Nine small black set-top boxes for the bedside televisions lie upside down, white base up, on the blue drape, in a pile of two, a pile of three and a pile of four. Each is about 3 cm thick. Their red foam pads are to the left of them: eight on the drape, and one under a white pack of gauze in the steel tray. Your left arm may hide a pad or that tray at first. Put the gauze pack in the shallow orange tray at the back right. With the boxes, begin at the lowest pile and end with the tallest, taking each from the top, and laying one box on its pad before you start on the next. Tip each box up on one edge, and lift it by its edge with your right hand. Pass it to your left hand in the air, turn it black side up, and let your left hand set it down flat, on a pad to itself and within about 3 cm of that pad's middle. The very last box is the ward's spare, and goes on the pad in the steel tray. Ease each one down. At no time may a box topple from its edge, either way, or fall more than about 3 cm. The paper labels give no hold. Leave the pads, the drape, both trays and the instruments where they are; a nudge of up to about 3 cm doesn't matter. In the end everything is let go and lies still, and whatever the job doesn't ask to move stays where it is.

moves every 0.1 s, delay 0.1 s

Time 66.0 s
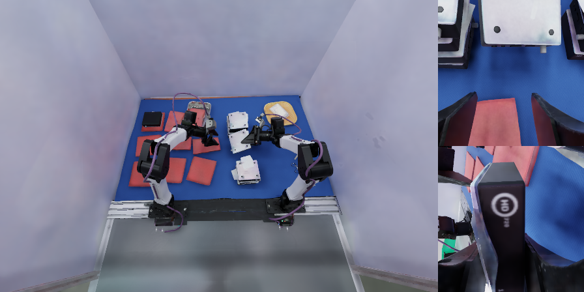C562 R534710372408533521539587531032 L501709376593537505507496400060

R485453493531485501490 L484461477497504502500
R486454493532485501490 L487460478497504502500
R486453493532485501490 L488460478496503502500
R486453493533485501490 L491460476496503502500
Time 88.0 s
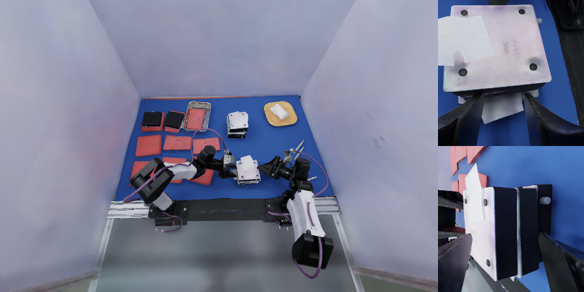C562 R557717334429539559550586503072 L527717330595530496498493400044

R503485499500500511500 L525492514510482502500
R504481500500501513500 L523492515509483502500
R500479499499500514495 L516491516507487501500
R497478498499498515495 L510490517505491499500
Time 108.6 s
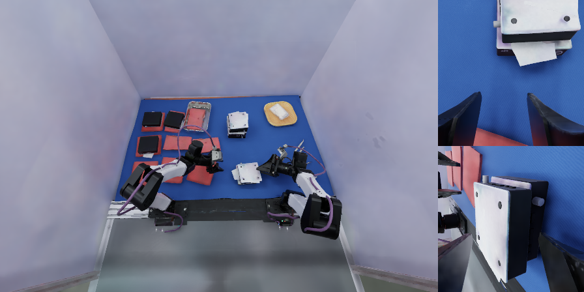C562 R557722335419541542549586510071 L510720340592538506507500400047

R502515495495503497500 L528499480493506491500
R502514495496502497500 L523496485494505492500
R501512496496502498500 L517493489496504493500
R501508497497501499500 L514494491497503494500
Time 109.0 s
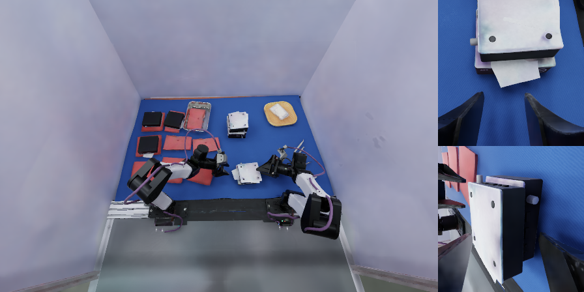C562 R557724335420543542551586507071 L517722335594533500502494400044

R500504499 L512497491497503495500
L512500491497503496500
L511502491496503496500
L510502492497503497500
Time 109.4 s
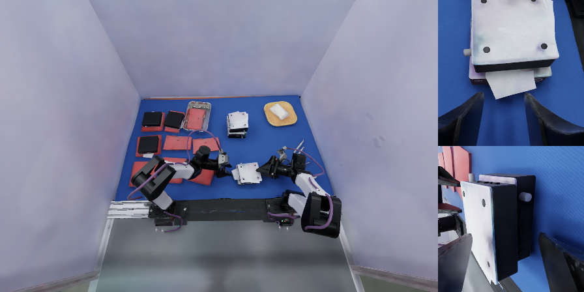C562 R557726334421545542552585505071 L520722334595530498501492400044

L510501492497503497500
L509500492498503497500
L507498494498502497500
L505497495499502497500
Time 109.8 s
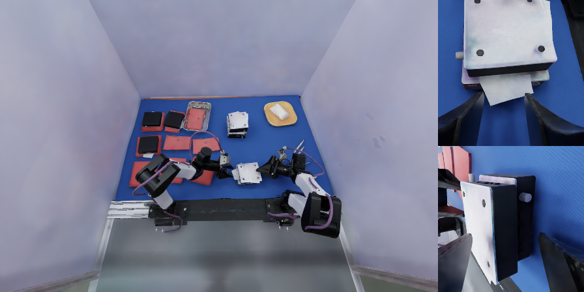C562 R557726334421545542552585505071 L522724332596529497499490400044

L503496496
L502497495
L502498495
L502499495
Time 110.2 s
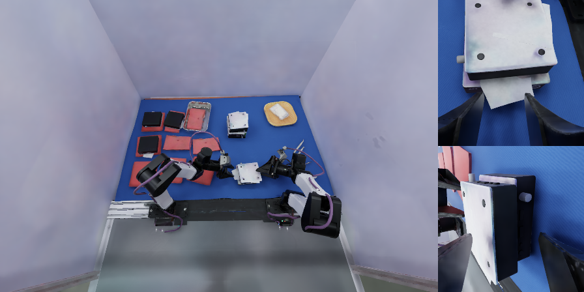C562 R557726334421545542552585505071 L523723333596527497499491400044

L502499495
L501499495
L501499497
hold
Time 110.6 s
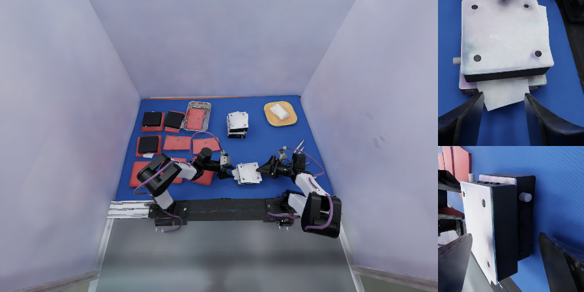C562 R557726334421545542552585505071 L523723332596527495498490401044

hold
hold
hold
L507501501504494501500
L515502501507487503500
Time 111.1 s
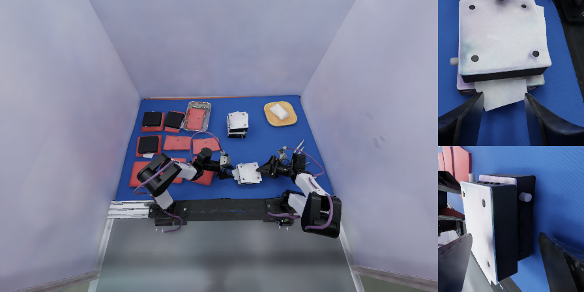C562 R557726334421545542552585505071 L524723331596526495497489401044

R500498500 L522502503509484504500
R501497500501500502500 L524500510510481505500
R502493500501501505500 L522497519510479505500
R502490500501502507500 L521495524510479504500
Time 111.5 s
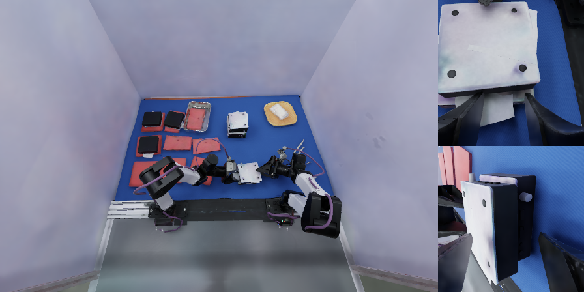C562 R557725334421545542551586505071 L530725326595531502504495400044

R503485500501503510500 L520493524510481504500
R503482499500503513500 L517496522508483504500
R501479498500502515496 L510499520505486504500
R499479497499501515500 L504500518503489503500
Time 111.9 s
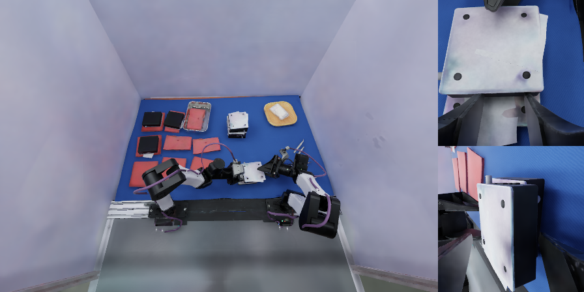C562 R558722335419538545545589504071 L536724328593533515515503401044

R489479494497496514489 L499499517502492501500
R482480493496492513492 L498498515501494500500
R478487494497491507484 L497496513501496499500
R476492496497490502489 L496496512500497499500
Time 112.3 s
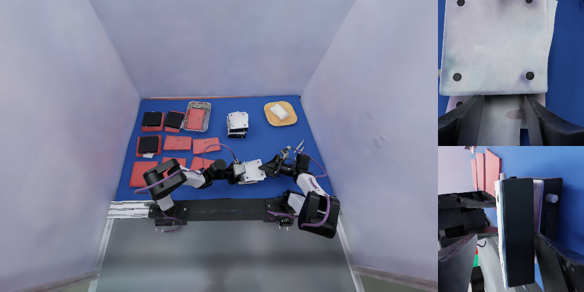C562 R556718334415531542535594503060 L536725329592535518518504402044

R483500499499494498478 L496496510
R491507502499499494485 L495496510500499499500
R500509505500503493474 L494496509500500498500
R504510505500504494483 L493496508499500498500
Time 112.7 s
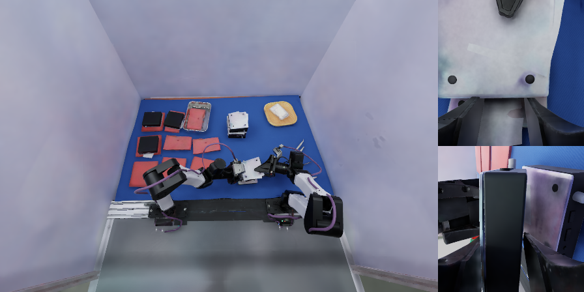C562 R550717332411531533534594505035 L535725330592534518518503402044

R501502504502503487483 L493496507
R497495502503503480485 L495495507
R493488501504502473485 L497494507
R493485503504503470485 L497494508501498498500
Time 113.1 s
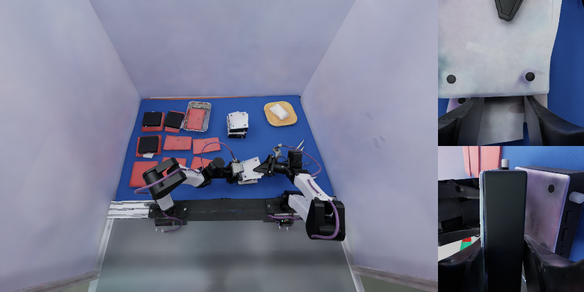C562 R549716332414539534544590508032 L534726329593535516516502401044

R495492502500507469490 L497493508502498498500
R496498501498508468490 L498493507502498498500
R503488501502504477490 L489488504502499498500
R511476502505500486490 L481481503503500497500
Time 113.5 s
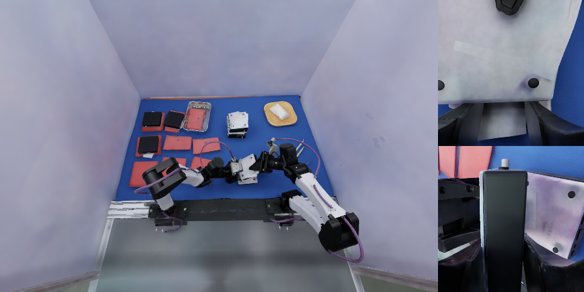C562 R543710333427558536566573516032 L533727330592536517518500402044

R515467505508495494490 L469475504504500499500
R515461508512491496490 L461476506503500502500
R509464506513487498490 L463484505502501504500
R503461506515483499490 L461487510500503508505
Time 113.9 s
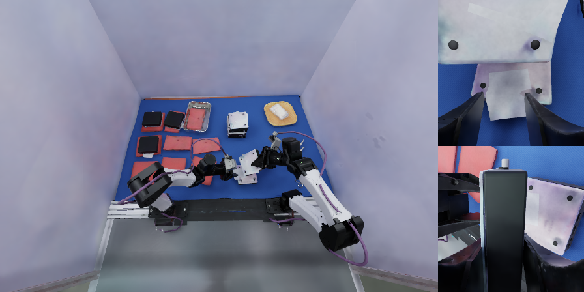C562 R546699335429560538570568523032 L525716333594529520519504402044

R500458508517480500490 L459490514498504512505
R496454513520478501490 L461485523498504515507
R493452518523477502490 L468473529499505514500
R489458519523477503490 L474468529499507513506
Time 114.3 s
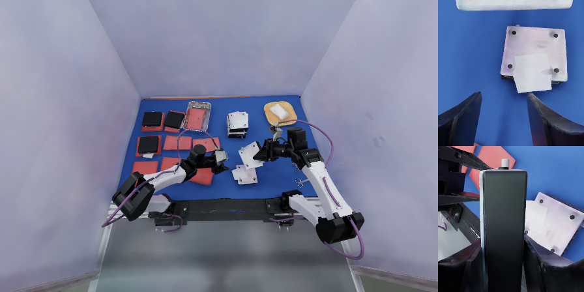C562 R545686340422553534563564544032 L514708341592534521520506402050

R487462521523477503490 L474472526496508514500
R486469521522479503490 L475478520494508514505
R485473520522481503490 L477484515492508513500
R486478516520483503490 L480492507491507512500
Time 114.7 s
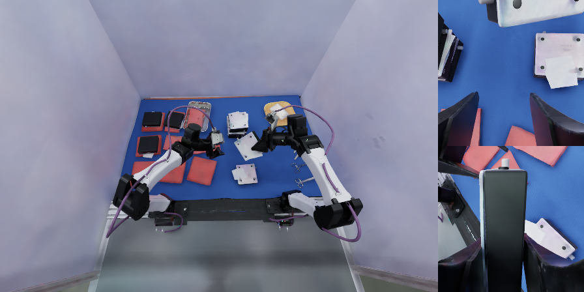C562 R541676347415545526550556566032 L508692354590539521517512402056

R484480518521484504490 L480490505491507510500
R481480520523484504490 L481484506492506509500
R482483519522485504490 L482482507493506507500
R480485519523485505490 L482478506493506507507
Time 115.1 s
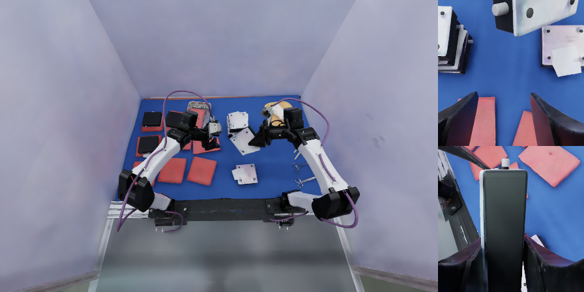C562 R536673352410540519538548579032 L503684360587546517513510401056

R479486520523485505490 L481477502491506506507
R480488518522486505490 L482479500491506506505
R478490518523486506490 L482476496490506505500
R477493517524486506490 L482474492489506504500
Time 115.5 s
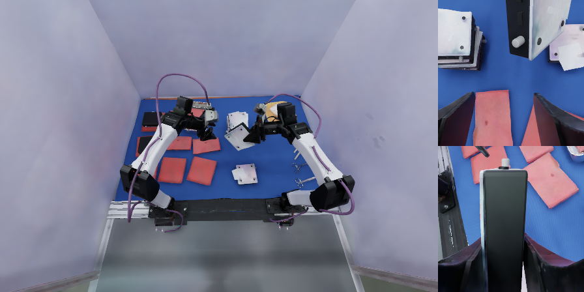C562 R530673357407534512526538589032 L498673366586549514511511401063

R478493515523487506490 L484476490489506503500
R478498513523487506490 L491478484489505502512
R480500512521488506490 L497484478488505502512
R481501510520489505490 L503487477488505501508
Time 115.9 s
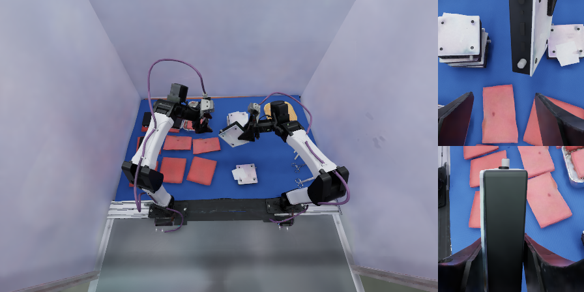C562 R524674360404529505513524596032 L495662368586550511508509401070

R484504507517490505490 L505489479489504501500
R490503505513493503490 L504497483490504501500
R493503503511495503490 L508505484490504501500
R494504502509496502490 L510510486491503501500
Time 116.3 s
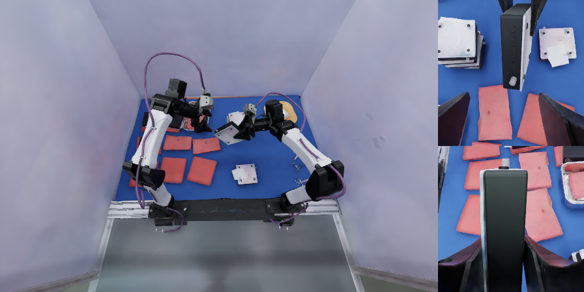C562 R519674362403525500504512599032 L495657366586551509507506400075

R493506501508496502490 L512511488492503500500
R494508501507496502490 L512512490492502500500
R494508502507496501490 L512511492494502500500
R495508502507497501490 L512509492495501500500
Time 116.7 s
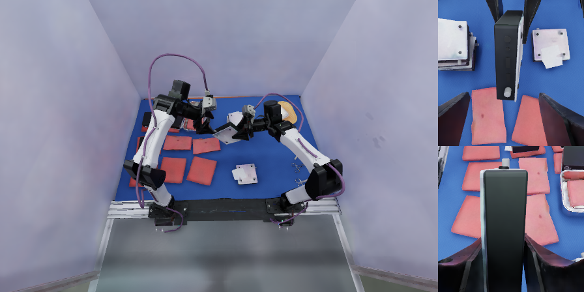C562 R517675362403523498500507600032 L497659364586551506505502400075

R495506501506497501490 L511507492496501500500
R497504501505498501490 L507506492496501500500
R499504501504498501490 L503502493
R500504501503499501490 L501500493
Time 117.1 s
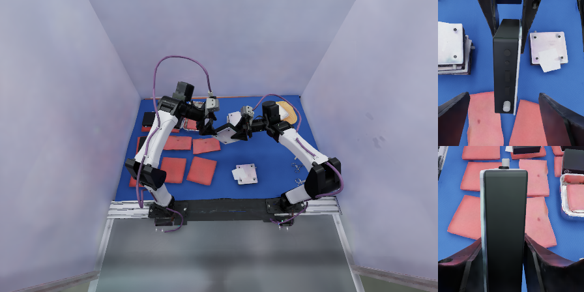C562 R516676362403522497498504600032 L500661364586551504505500400075

R500505501503499500490 L501501492
R500504501 L500501492
L500501492
L500501492
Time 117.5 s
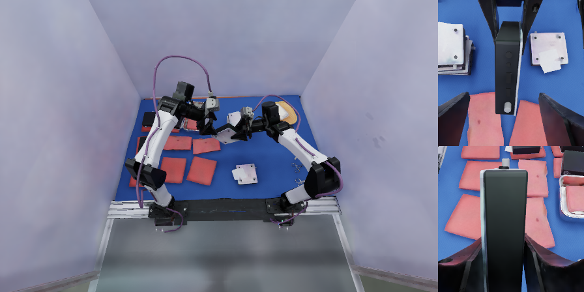C562 R516677362403522497497502600032 L500661364586551504505500400075

L500501493
L499500494
L499500497
hold
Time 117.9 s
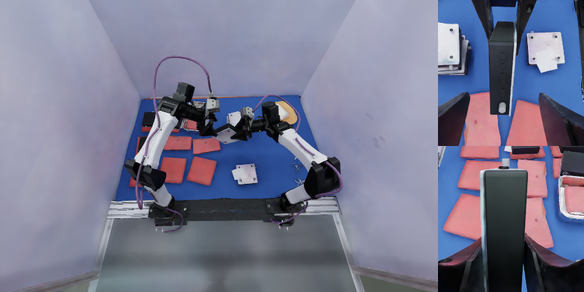C562 R516677363403522497497501600032 L501661362586551503504499400075

hold
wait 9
R494493500502500502490 L503502502503500503500
R487486501504500505490 L507504503505500505500
R481479501506500507490 L509506504507499507493
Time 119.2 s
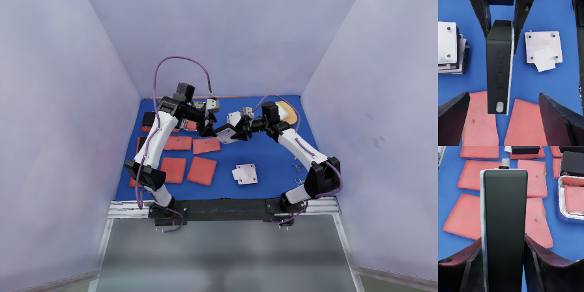C562 R515676363402522496496500600032 L501661362586552502504498400075

R478474502507500508490 L510507507509498509493
R482476503506501507490 L507506510509497508479
R487479505505502506490 L503505511508497507484
R493485506504503504490 L501503511506496505473
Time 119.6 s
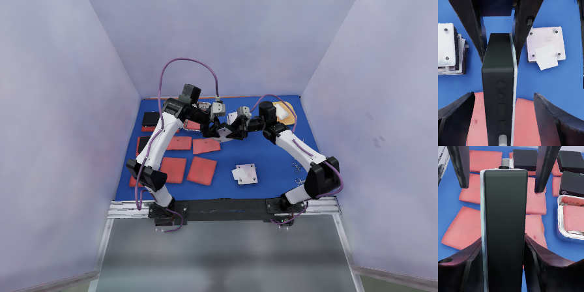C562 R509672361401516494493495600032 L504663360583556503502502400058

R496489507503504503490 L500502511505497504483
R497492506502503502490 L500501510505497503472
R497493505501503501490 L501500509505498502483
R499494505501503501514 L501501507503498502484
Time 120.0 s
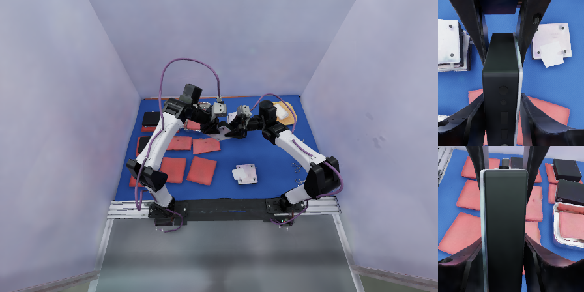C562 R508669361401513494493493600032 L504663362581558506503505400032

R499494505501503501500 L501501507503498502485
R500493505501503501519 L501501507503498502485
R502494504501503501508 L501500506
R512487504501503500522 L493499505
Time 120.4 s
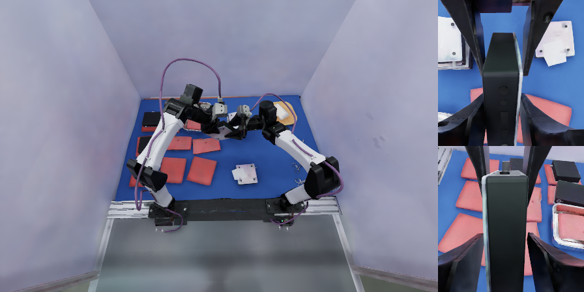C562 R508669362401513495494492599048 L504663362580560507504507400031

R523480503501503500517 L485500503
R533472501501502500516 L471500501
R540462499502502501505 L458500499
R531462495504500502500 L461500495
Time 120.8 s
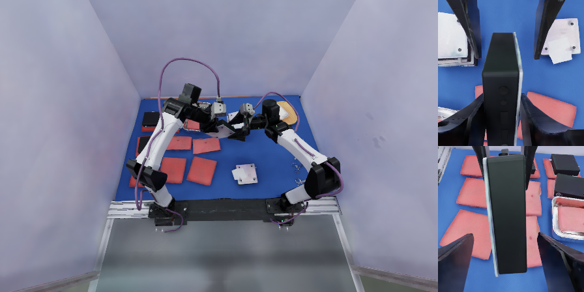C562 R513668364401514497496496600069 L500664365579560510506509401031

R522471490498503500495 L468501491504502502490
R516483488490506499495 L477502488509503505490
R518492489484509497490 L472508493513502508490
R521496490481512497493 L463515503516499511490
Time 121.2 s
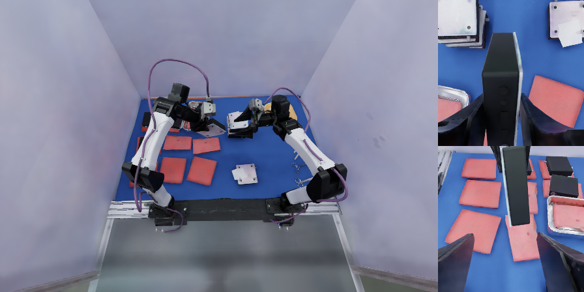C562 R520662363401513498498498600066 L491665366577562515508513401031

R521499492482513497495 L464516510515499510490
R522507491482513496492 L461521517515498510490
R523513491482513496493 L461522521515498510490
R525517491481514496495 L459525521515498510490
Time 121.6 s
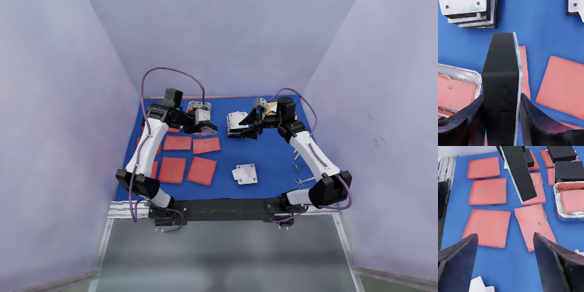C562 R525662360401515504506512599057 L481669368570567524508526404031

R527520490481514496493 L457524521515498510490
R527520488481514496493 L458523522516499510490
R527521487482513496495 L459522522515499510490
R528524486482513496493 L460523522515499510490
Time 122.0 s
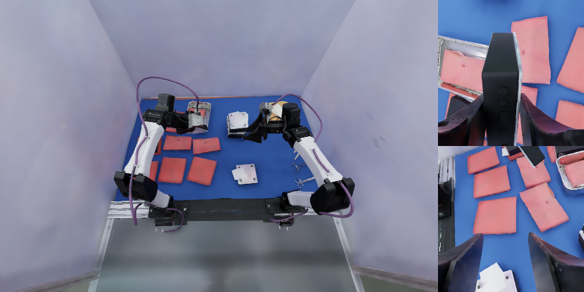C562 R532669358403520512517528594048 L469677374563570534509537408031

R529527485481513496493 L460524522515499510490
R529528484481513495495 L460525521516499510490
R529530483481513495493 L461525521516499510490
R528531482482512496493 L462524521517499510490
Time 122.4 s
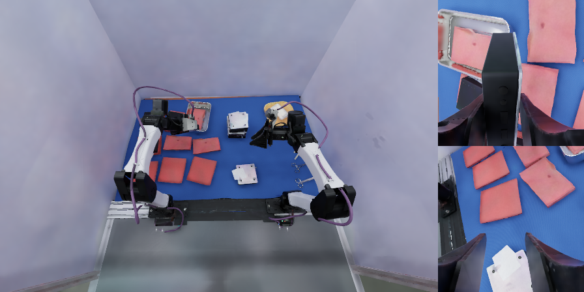C562 R540677354405525519528543586041 L458686380556571543508547412031

R528533481482512496494 L462524522517499510490
R528535481482511495493 L464525521518499511490
R528536481483511495493 L466526520519498512490
R526535481484510495495 L470523518519498512490
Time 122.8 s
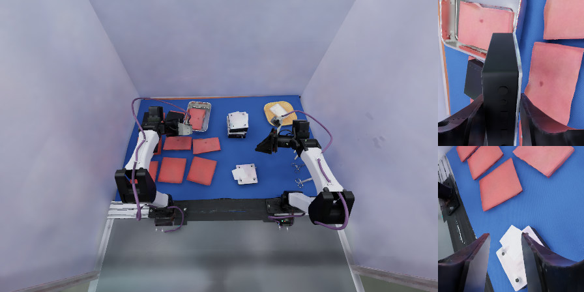C562 R548686350408532524539557573032 L448696385548570553505558418031

R526537479484510495492 L476517515519498512490
R525537479484510495493 L480511514519498512490
R522533480485509495495 L485506511518498510490
R521535480484510495493 L488511509513499508490
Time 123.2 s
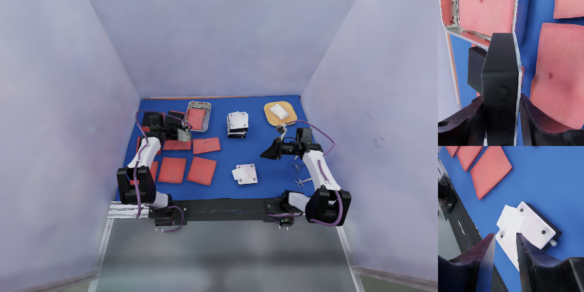C562 R556697345412539528548567557023 L443705388541567562501567426031

R520537480482510494493 L491518509508499505490
R516533483484508495495 L494517507504500504490
R514532484483509495493 L495522505
R511530486484508495493 L496524501
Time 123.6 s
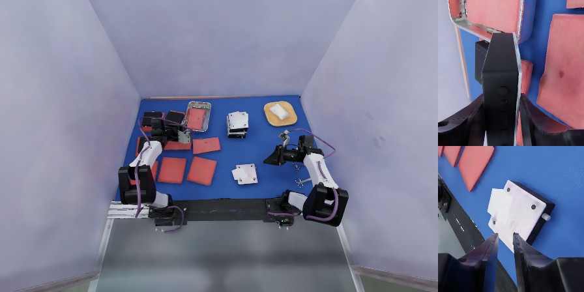C562 R561707341416546530555573542015 L441708390537564568499573432031

R511529486484509495495 L496525498498500502490
R508520491487507496500 L496520497
R506517494487508497500 L496515497
R505515496488508497500 L496513496
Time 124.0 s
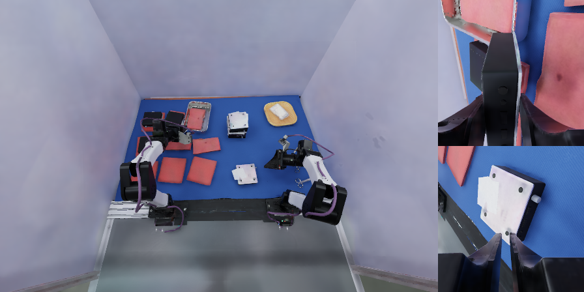C562 R563714337419552529559575529009 L441712391537564568499573432031

R504516495488508497500 L497513496
R503515496488507497500 L497512496
R503514497489507497500 L496513496
R503511498491506497500 L497512495
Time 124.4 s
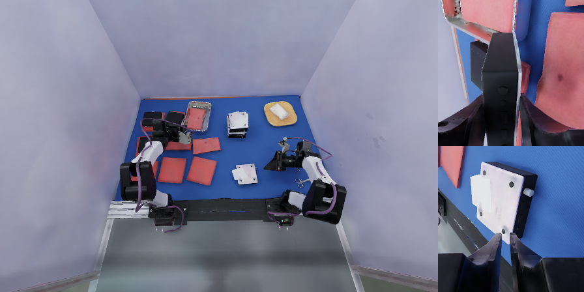C562 R563718336422556528562577519009 L441712392537563568498574432031

R501510498491506497491 L498512495497501501490
R500510498491506497491 L498511494496500500490
R499509498491505498500 L499511494496500500490
R500508498493505498500 L499510493495500499490
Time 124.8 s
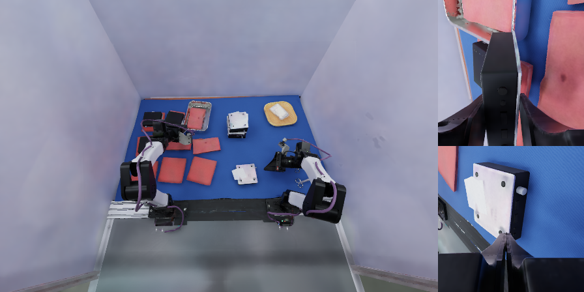C562 R563720336424559528563577511000 L441712392537562569496575434031

R501505499495504498500 L499510493495500499490
R501504498497502498500 L499510493495499499490
R501502498497501498500 L499510493495499499490
R501502498 L500509493495499500490
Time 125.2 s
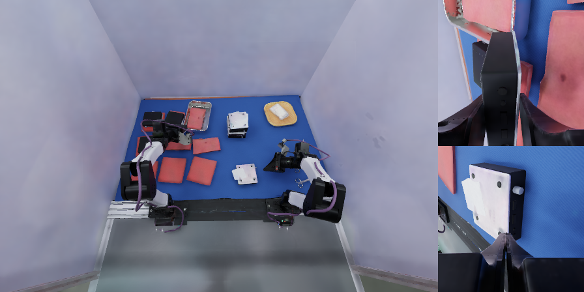C562 R563721336425560528564577506000 L441712392537562569496575434031

R501501498 L500508494496499500490
L500506495497500500490
L500506496497500500490
L500506496497500500490
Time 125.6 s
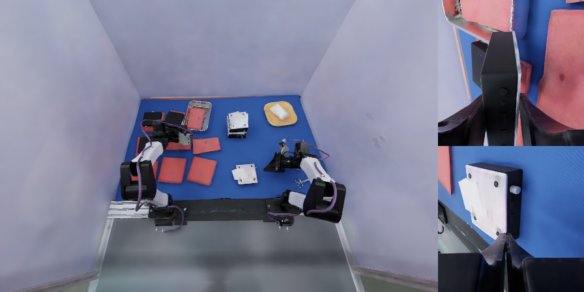C562 R564722336426562528565576505000 L441713392537563569496575434031

L501505497
L501504497
L500504497
L500504497
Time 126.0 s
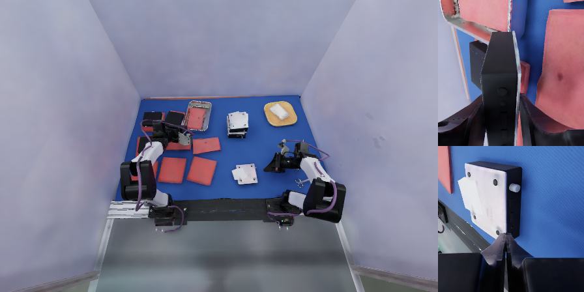C562 R564722335426562527565576504000 L440713392537563568496574433031

L501504497
R500499502 L501503498
R500499502 L501503498
R500499502 L501506488494500500490
R500499502 L501509479490500500490
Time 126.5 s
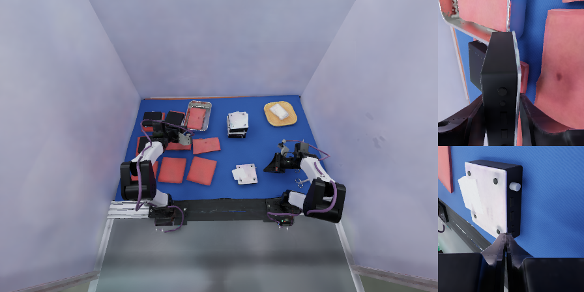C562 R563722335426562526565576504000 L440713391536564568496574432031

R500499502 L501507478490500500514
R500499502 L502496486495500500500
R500499502 L501493490497500500517
R500499502 L501487498502500500506
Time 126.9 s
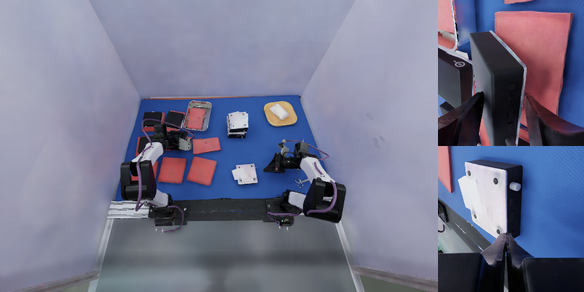C562 R563722335426562526565576504000 L440723381536577553496558418045

R500499502 L501486502504500500516
R501499502 L500486503504500500514
R501499502 L500486505503500501520
L500486507503501501511
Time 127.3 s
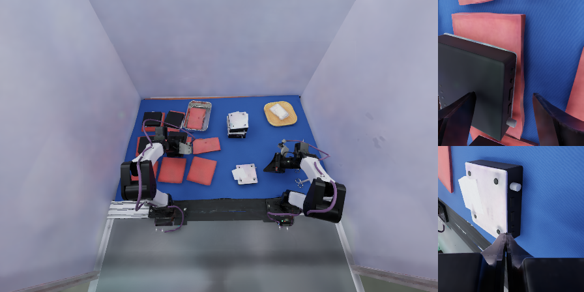C562 R563722335426562526565576504000 L440729373536583542497546411063

L499487510503501501513
L500488511502501500506
L500476511506501500500
L500464511511501500500
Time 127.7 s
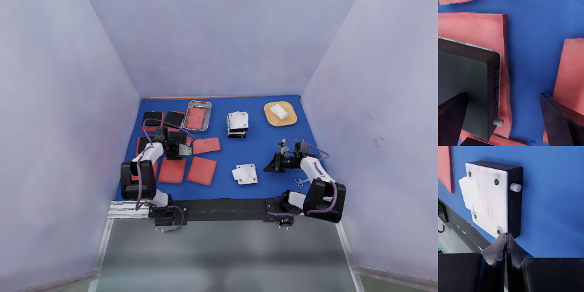C562 R563722335426562526565576504000 L440730370535586537497541409078

L500450508516501500500
L500437506519501500500
L500440514521501500500
L511444514519498497486
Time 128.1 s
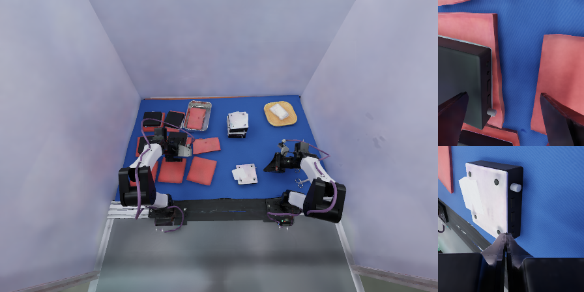C562 R563722335426562526565576504000 L441725364535586536497539408078

L524452511515495493486
L532454510513492491490
L540456507513490489491
L542461505512488488491
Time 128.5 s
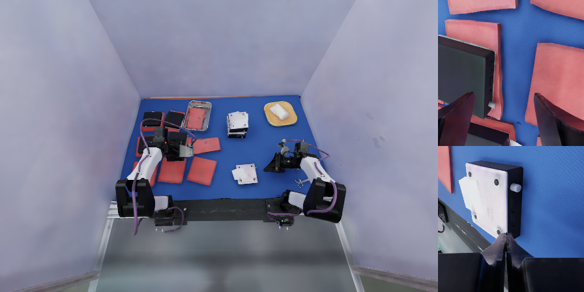C562 R563722335426562527565576504000 L446718361537585538502540408063

L543466502511486487493
L534467509512488488500
L536466512513486487493
L539466514514485485493
